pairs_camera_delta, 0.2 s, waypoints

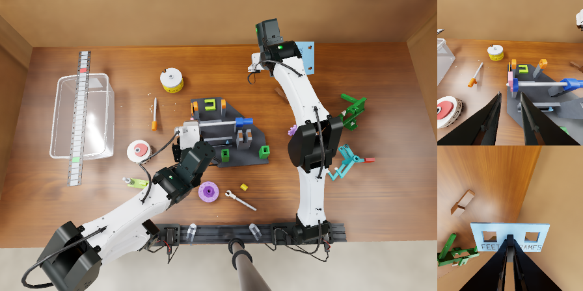R 229 -291 844, 47 -28 84, -10 -96 -26, 10. L -84 -35 784, -5 -66 75, 100 -6 1, 32. Camera 894, -1 -30 -95

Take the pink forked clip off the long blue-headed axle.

R: position x=+28 y=+9 z=+39 rotation rx=-8.6 ry=+5.7 rz=-4.4 grip=-10 | L: position x=+0 y=+0 z=+0 grip=+1
